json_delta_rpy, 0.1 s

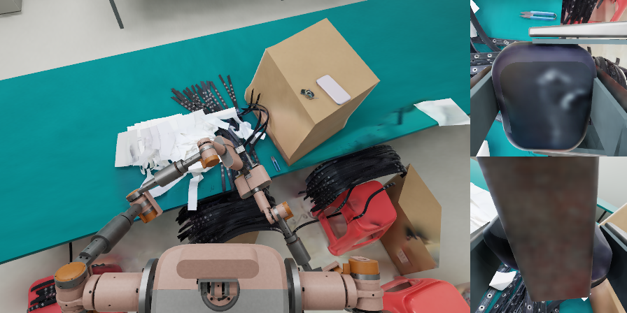R 545 -77 283, 93 35 -11, 37 -82 43, 54. L 552 -73 290, 23 -50 -84, -91 -42 0, 48. Camera -37 -23 1419, 47 -2 -88, -1 -100 2

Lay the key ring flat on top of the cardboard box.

{"right": {"grip": 0.18}, "left": {"grip": 0.11}}
